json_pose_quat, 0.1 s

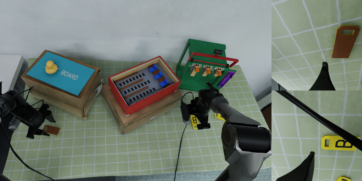R 340 -360 57, 1 -20 -98, 100 8 0, 91. L 270 306 52, -8 -33 -94, 98 -18 -2, 55. Camera 5 2 849, 51 -7 -86, 1 -100 9
{"right": {"position": [0.340, -0.360, 0.057], "rotation": [0.074, 0.674, 0.731, -0.070], "gripper": 0.091}, "left": {"position": [0.270, 0.306, 0.052], "rotation": [0.101, 0.757, 0.631, -0.139], "gripper": 0.055}}

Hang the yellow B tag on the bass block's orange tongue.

{"right": {"position": [0.339, -0.360, 0.056], "rotation": [0.073, 0.674, 0.731, -0.072], "gripper": 0.092}, "left": {"position": [0.273, 0.305, 0.053], "rotation": [0.104, 0.759, 0.627, -0.143]}}
